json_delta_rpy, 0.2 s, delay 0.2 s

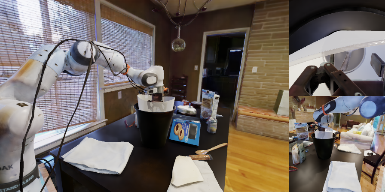R 753 -1 200, 11 5 -99, 35 -94 0, 64. Camera -2 -594 538, 71 68 -21, 69 -72 1

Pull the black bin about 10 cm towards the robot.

{}
